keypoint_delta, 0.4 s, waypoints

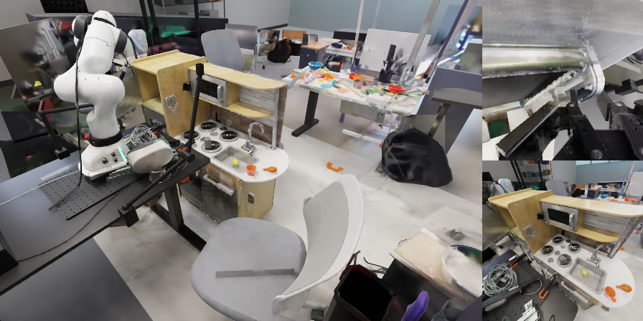R -776 566 1444, 30 63 -72, -53 -51 -67, 31. Camera 903, 0 60 80, 100 -1 0

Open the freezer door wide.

R484504511466484471496515515
